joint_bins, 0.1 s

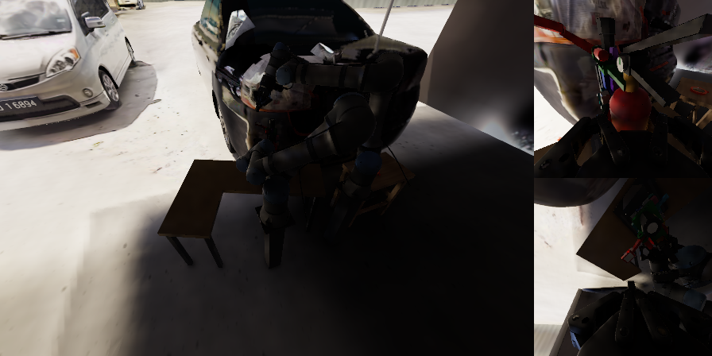R joints -46 -100 -84 -72 122 114, 439 185 960, -23 52 -82, -92 -40 0, 0. L joints -28 -54 -158 -105 29 -222, 350 132 743, 61 -72 -33, -76 -65 1, 71. Camera -509 482 1448, 66 -24 -71, -35 -94 0

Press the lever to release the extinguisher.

128 128 128 128 128 128 0 128 128 128 128 128 128 89
